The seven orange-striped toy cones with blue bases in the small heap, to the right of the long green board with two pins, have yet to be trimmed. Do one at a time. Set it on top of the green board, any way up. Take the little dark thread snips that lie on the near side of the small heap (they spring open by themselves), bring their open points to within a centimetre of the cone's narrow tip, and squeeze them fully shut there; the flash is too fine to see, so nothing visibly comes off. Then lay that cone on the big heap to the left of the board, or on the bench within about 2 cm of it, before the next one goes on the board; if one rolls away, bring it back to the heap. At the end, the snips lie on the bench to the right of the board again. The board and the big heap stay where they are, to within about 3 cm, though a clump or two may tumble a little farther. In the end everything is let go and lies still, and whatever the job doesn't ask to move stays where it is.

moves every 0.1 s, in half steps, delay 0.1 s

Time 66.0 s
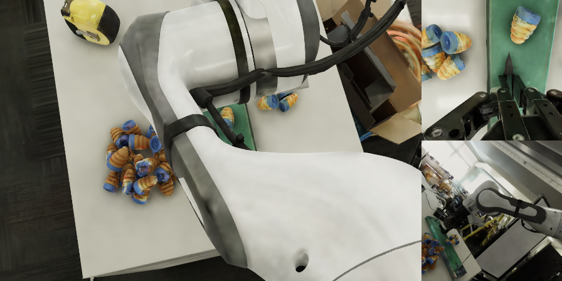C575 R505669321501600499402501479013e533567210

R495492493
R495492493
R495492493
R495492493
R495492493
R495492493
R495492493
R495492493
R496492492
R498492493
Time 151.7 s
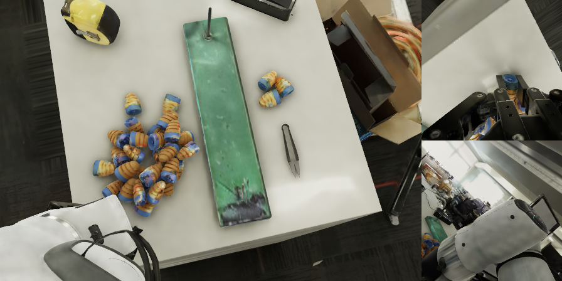C575 R464673267511596527408500538018e518540179

hold
R501500498499500502517
R501498498499500502517
R497484488499500502517
R493468477500500500508
R504430488497494500500
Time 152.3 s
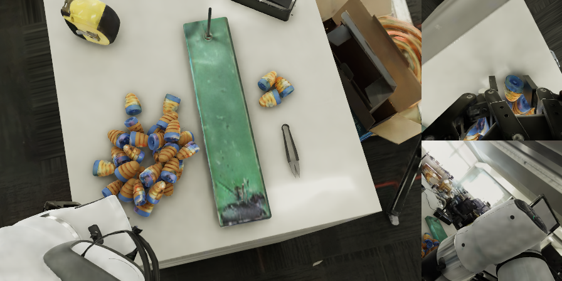C575 R463673266511596527408500538036e519540179

R520392500496488502500
R558378533489468501515
R595376560484448500515
R619406579481436498512
R599442558484448498500
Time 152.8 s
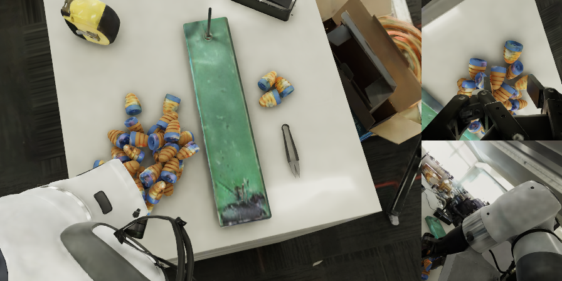C575 R471656276504597526402499520051e526536176

R597464561483442499500
R590482566478434498500
R600488584476424499500
R611492605475420496500
R613500615475418496500
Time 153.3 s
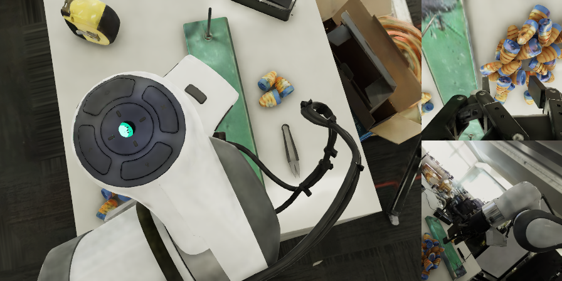C575 R492651291499599517402502481051e535538182

R608504618475418496500
R601508621474416497500
R595520621477420497500
R593530622478424498500
R573556601484444500500
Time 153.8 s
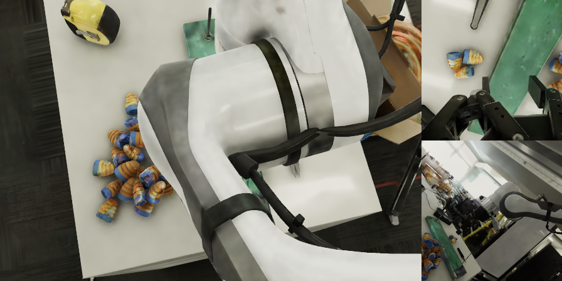C575 R514652310500600505419503441051e541548196

R554576581489462501500
R526572548492478501500
R507558526493486502500
R497526510495490503500
R496502505496492502500
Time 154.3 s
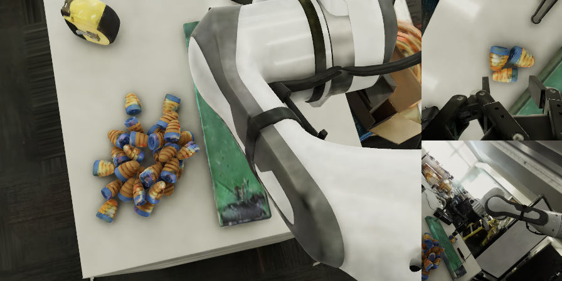C575 R522667322501600500431501427051e543563209

R497486500498492503500
R500482497498494503500
R499484494496494502500
R501488493496494502500
R501490493496496502500
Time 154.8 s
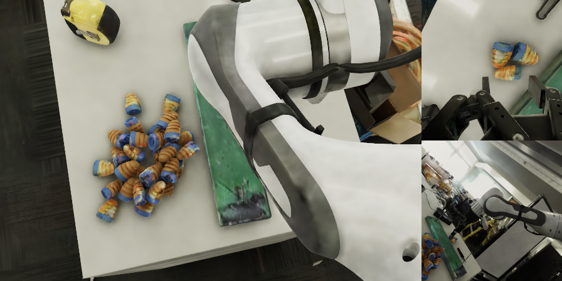C575 R522666323501600500433501426051e543565210

R502492494
R504496495
R502498497
hold
hold
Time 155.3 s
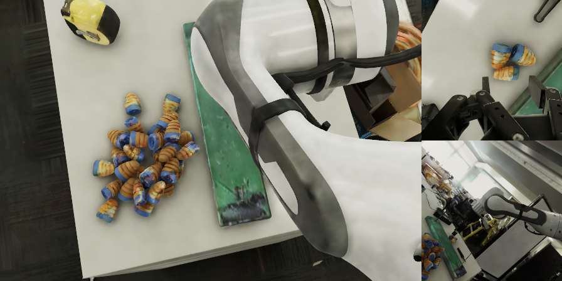C575 R522666323500600499433499425051e544565210

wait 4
R500514503
R501528506
R501542506
R501554506
R501548508
R501534511
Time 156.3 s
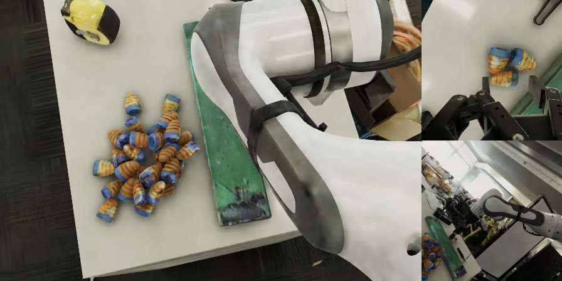C575 R522671321500600497434497425051e544567210

R500522516506500499500
R502512517507500498500
R502510517507500498500
R502510517507500498500
R502510517506500499460
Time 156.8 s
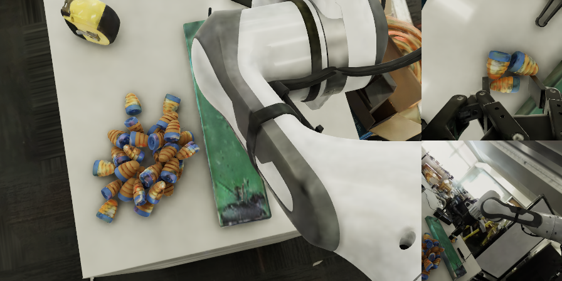C575 R522672321500600496434497425051e544568211

R502510514506500499460
R503508510504502498460
R501506506503502500467
R502504504501502498470
R502504504501502498470
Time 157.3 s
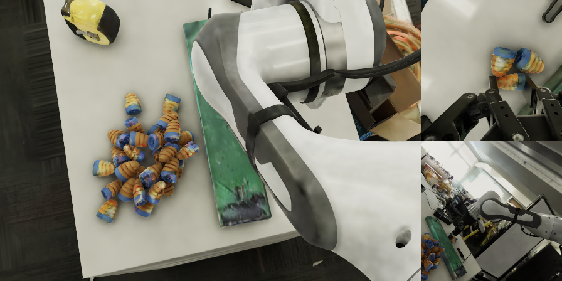C575 R522673323500600499434499425035e544568211

R502504504501502498470
R500504503
R500504503
R500504503
R500488503
R500472503
R489434489502482501490
R477396474500462500490
R441390433500432500490
R412396392496410499490
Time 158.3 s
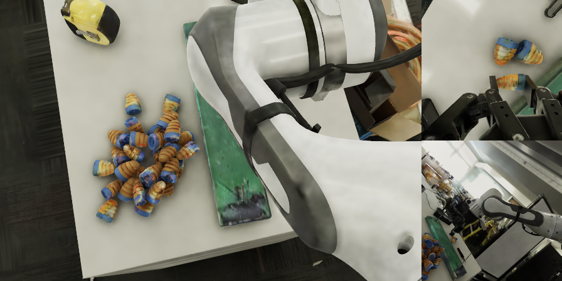C575 R519665324500600502445502416035e543565209

R405446369494414498490
R415490362492424497490
R455522393494452498490
R483538428496472499490
R503534457498486499490
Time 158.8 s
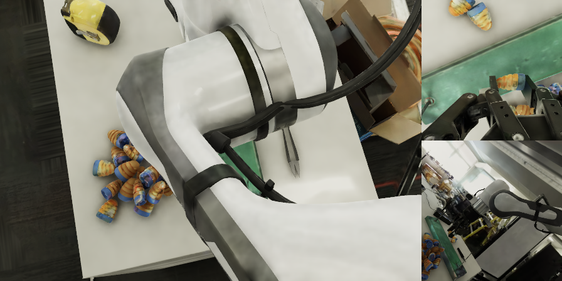C575 R503661309500600500482500402035e541555203

R511522473500492500490
R509510482
R508504486
R507498488
R506494489
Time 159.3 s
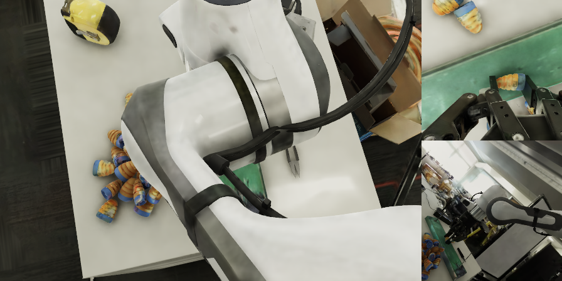C575 R503667306500600500486500401035e541554202

R505492491
R505492491
R505492491
R503492490
R500490490
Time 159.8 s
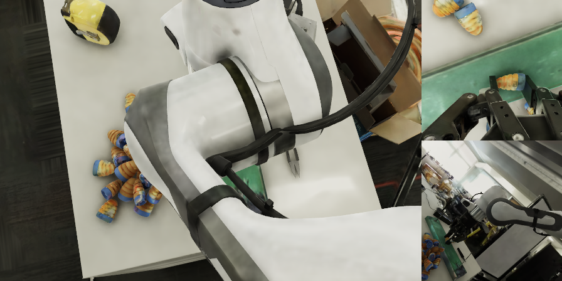C575 R504667306500600500487500401035e542554202

R499492492
R497494495
R497498498
hold
hold
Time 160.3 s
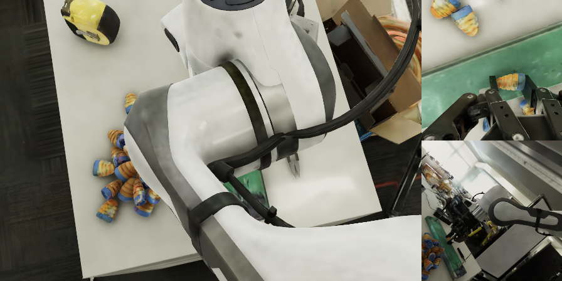C575 R504665304500600500487500401035e542553201

hold
hold
hold
R498502503
R498502503
R498502503
R498502503
R498502503
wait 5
R498510503
R498516503
R499514502500502500514
R500510503500502500513
R500490503500502500513
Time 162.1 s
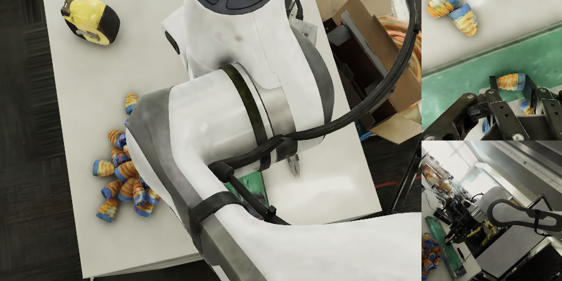C575 R504668304500600500487499401041e542553201

R500472503500502500506
R508434499498516499500
R516402492498530499500
R553382468497568498492
R586376446495600496492
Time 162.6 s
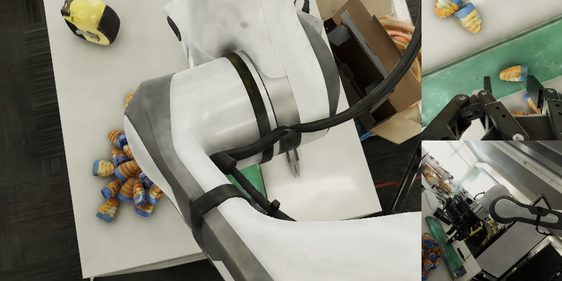C575 R504659307497600501474500403045e543551199

R623414421494622495495
R648456400492634494500
R640522397492636494500
R621572405494636495500
R575598427498602496500
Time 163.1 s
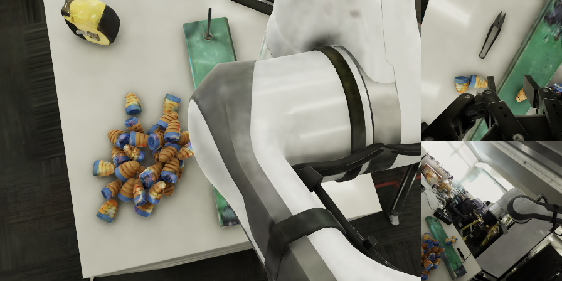C575 R527653297498600499413498451039e546542190

R542606447500570497500
R514582466500538497500
R502558478500520497500
R499542489500510497500
R501536493501506496500
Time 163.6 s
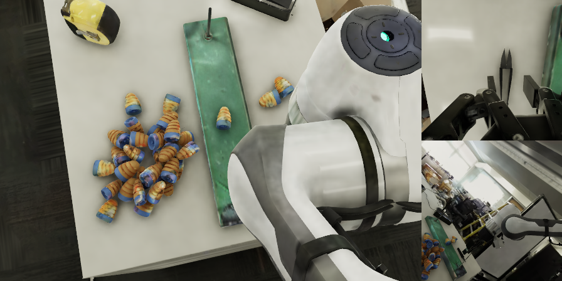C575 R531669291498600499403498478039e547542191

R502532494
R505530494
R505522494
R506518492
R508512493
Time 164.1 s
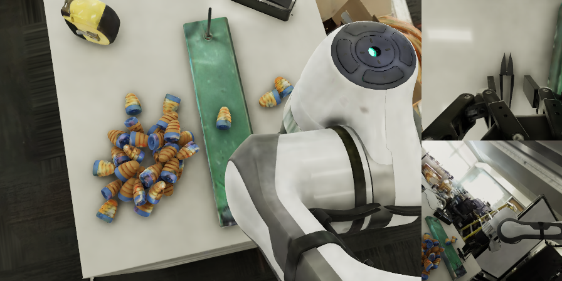C575 R531674291498600499402498479039e547544193

R508508493
R506506492
R506506492
R506506492
R506504492
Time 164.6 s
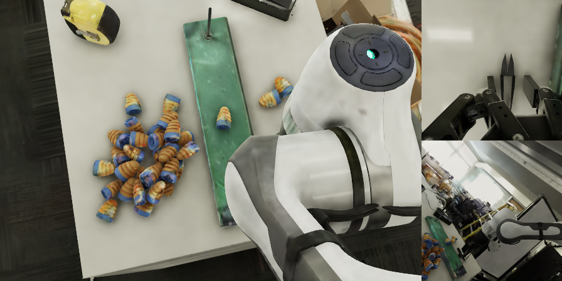C575 R531674292498600499402498479039e546544193

R506504492
R506504492
R506504492
R506504492
R504500495500500497466
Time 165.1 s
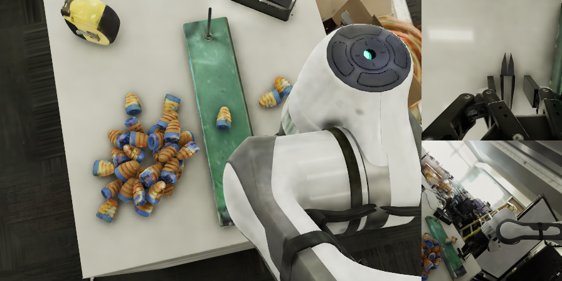C575 R531674292499600499402498480039e546544193

R500496500500500497466
R498496499500500497469
R497496498500500497479
R497482498500500497488
R498468499498500499492
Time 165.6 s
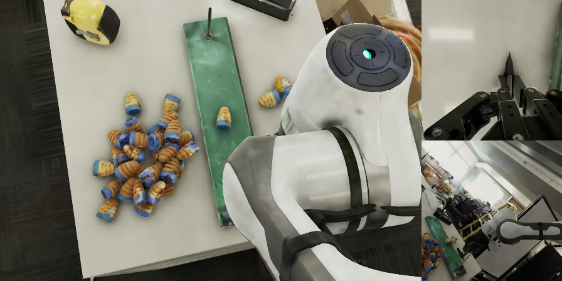C575 R531674292499600500402499480013e546544193

R485436516498500499492
R471406533498500499492
R438402563
R409410586
R389440606
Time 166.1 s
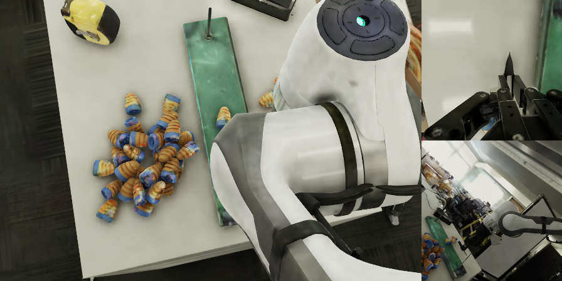C575 R524662299499600502402499479013e543546194

R380472619
R392502621494500498490
R407522618494500498490
R439532590494502498490
R468536564495502496490
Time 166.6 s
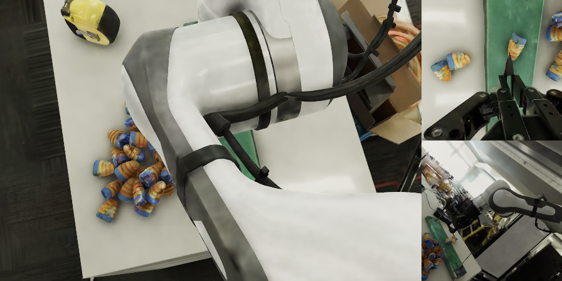C575 R503660317498600501402498479013e536557203

R491536537495502496490
R505532517495502496490
R509522502495502496490
R511512496495502496490
R511504496
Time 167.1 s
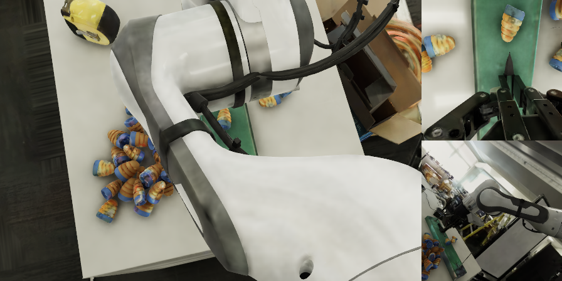C575 R501667320498600500402498479013e534566209

R511502496
R511498496
R511498496
R511496496
R511496496
R511496496
R511496496
R510496497
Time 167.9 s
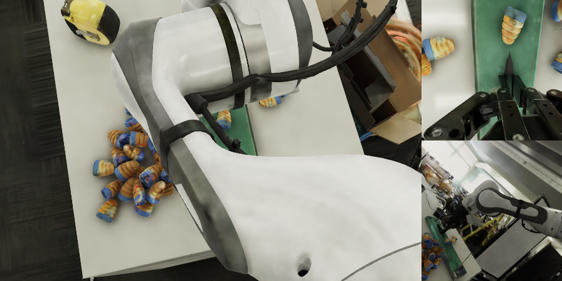C575 R502668320499600500402499479013e534567209

R508496496
R507496495
R504496495
R501496496
R500496497
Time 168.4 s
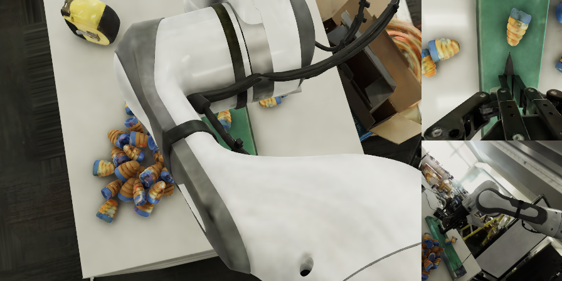C575 R503668320500600499402500480013e534567209

R498494499
R497494500
R497494500
R497496500
hold
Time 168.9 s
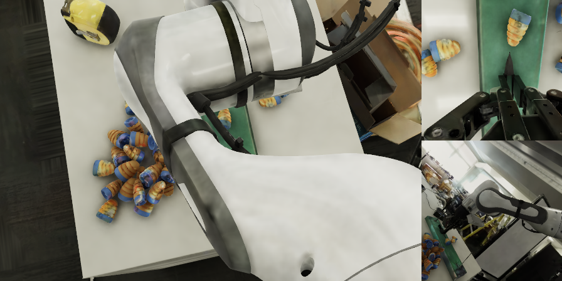C575 R503668320500600499402500480013e534567209

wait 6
R501502496
R501502493
R502504491
R503504487
R503508487
R503510487
R503508490
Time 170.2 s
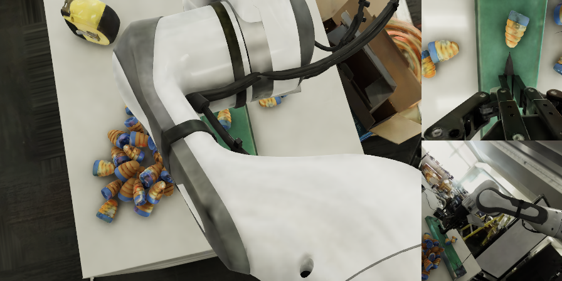C575 R503668319500600498402499480013e534566209

R502504491
R502502494
R502502494
R502502494
R502502494
hold
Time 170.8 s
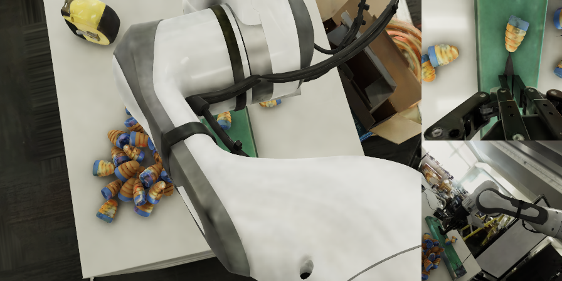C575 R503668318500600498402500480013e534566209

hold
hold
hold
hold
hold
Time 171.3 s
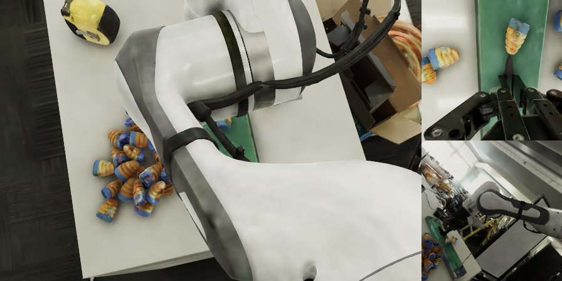C575 R503669318500600499402499480013e534565208

hold
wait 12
R500502503500498500514
R500502503500498500505
R500502503500498500505
hold
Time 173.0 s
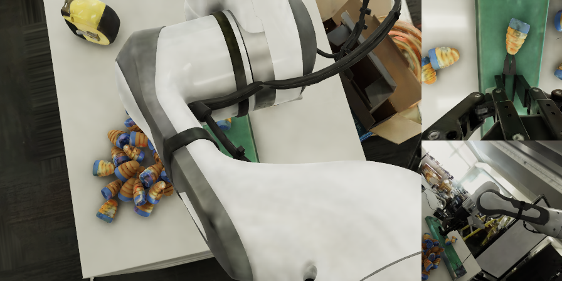C575 R503669318500600499402499480020e534565208

hold
hold
hold
hold
hold
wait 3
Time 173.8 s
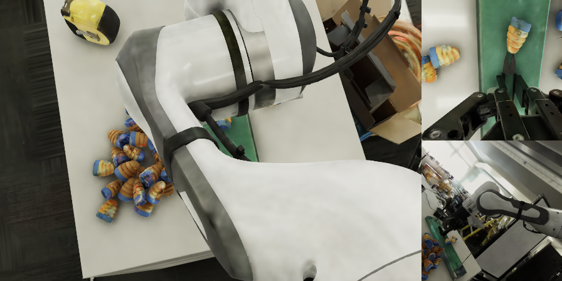C575 R503669318500600499402500479018e534565208

hold
hold
R498502499500502500487
R498502499500502500487
R498502499500502500490
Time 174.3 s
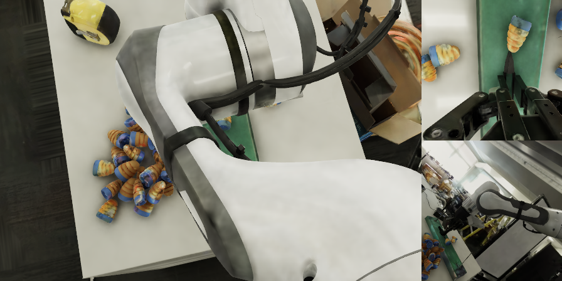C575 R503669318500600499402500479014e534565209

R498502499500502500492
R498502499500502500492
R498502499500502500492
hold
hold
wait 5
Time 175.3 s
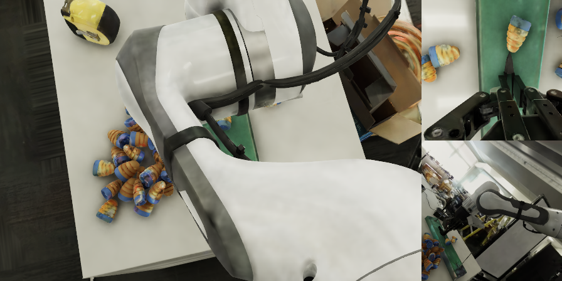C575 R503669318500600499402500480013e535564208

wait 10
R500486497
R500470497
R522436479
R544402461
R586398423
R620406386
R643446358
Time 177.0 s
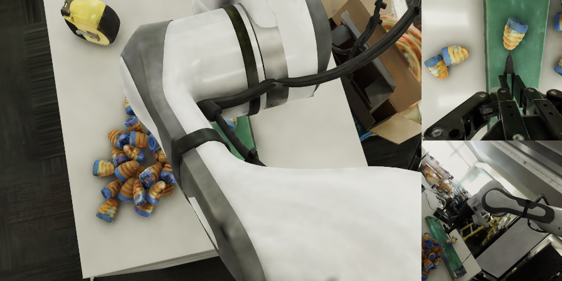C575 R508662316500600500402500481013e537559205

R648484344
R619532362
R589566384
R549564422
R524550453
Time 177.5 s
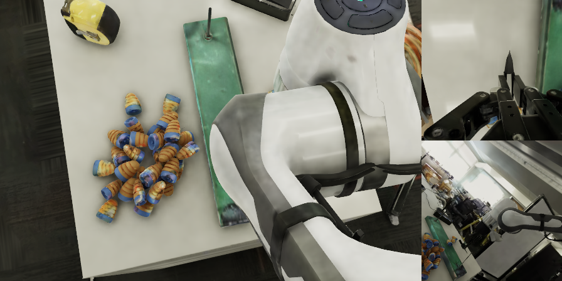C575 R529667297500600499402500482013e545545194

R513524477502494501490
R508506493503494502490
R510498500
R510500500
R511502499
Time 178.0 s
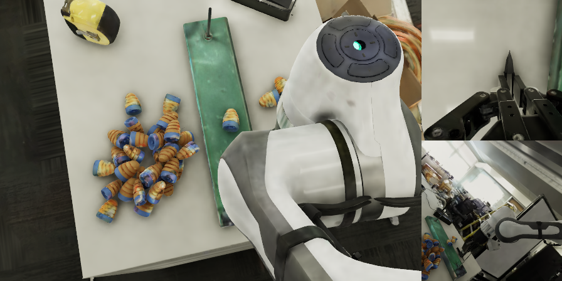C575 R530674293500600499402500481013e545545194

R511502499
R511502499
R511502499
R511502499
R511502499
R511502499
R511502499
R511502499
R511502499
R506498499
R500492500
R500492500500496500527
R500492500500496500527
R500478500500496500525
R503462502502498501516
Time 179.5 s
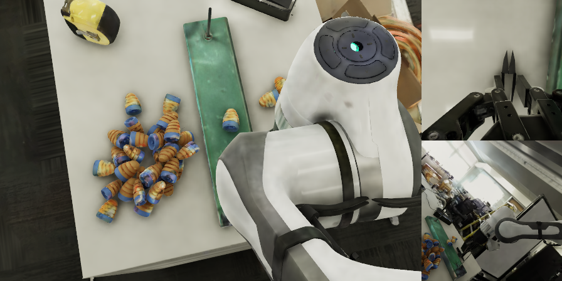C575 R529674293500600499402500480032e545545194

R486432512502506501507
R465402518502514501500
R423396533500528500509
R387402540497540500509
R380430543497540500506
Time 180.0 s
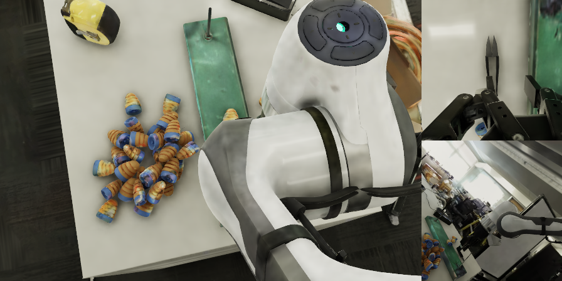C575 R520665297500600501400500491049e542545193

R387458543497538500500
R426488536496526499500
R464508530496516499500
R494516523494508498500
R509516517496506499500
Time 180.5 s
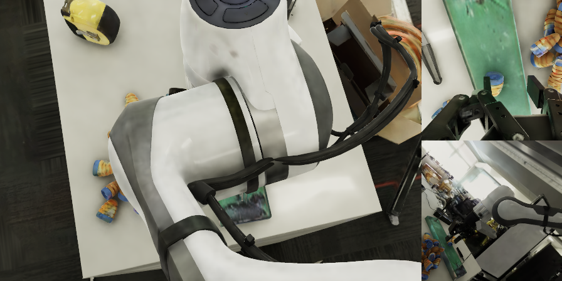C575 R503664301499600501400499506048e536548196

R513514513
R511510511
R507508511
R505512509
R503512510
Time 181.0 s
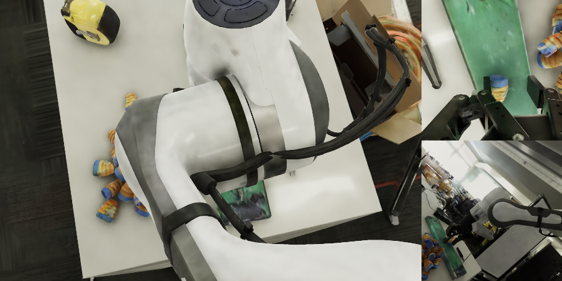C575 R504666302500600500400500507048e536550198

R501510511
R503498512
R503492512
R503492512
R503492512
R504492511
